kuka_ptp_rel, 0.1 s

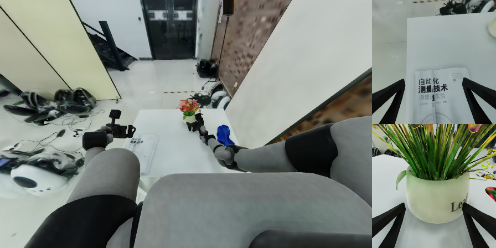R joints -11 -18 11 -41 -24 -25 -23, 669 8 32, 84 51 -18, 52 -85 0, 89. L joints 23 26 41 -139 8 64 -44, 469 401 165, 77 -8 -64, -11 -99 1, 89. Torso joints 644. Base. Camera 63 58 621, 70 0 -72, -1 -100 0

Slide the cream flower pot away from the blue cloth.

R: PTP_REL {A1 -0.50, A2 -0.41, A3 -0.19, A4 0.00, A5 -0.17, A6 0.51, A7 0.00}
R: GRIP(89.4)
L: PTP_REL {A1 -0.15, A2 0.91, A3 0.44, A4 -0.06, A5 2.43, A6 0.61, A7 0.63}
L: GRIP(89.5)
SET_torso({t1 -4.7})
